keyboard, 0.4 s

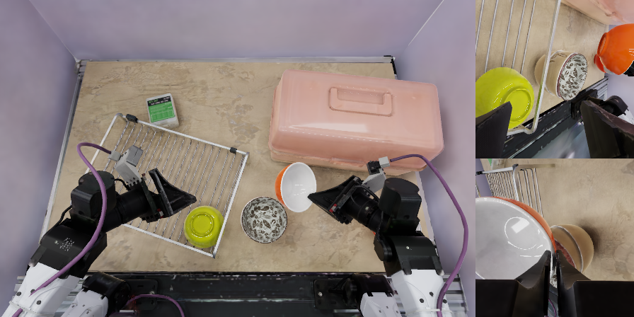R 182 689 151, -51 58 63, 56 78 -27, 5. L -139 646 135, 65 55 52, 65 -76 -1, 73. Camera 847, -1 94 34, 100 1 0

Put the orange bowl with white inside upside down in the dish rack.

R> a46 r20 w2 i4 q7 j10 x5 L> a7 r14 w13 k2 q1 l13 z2
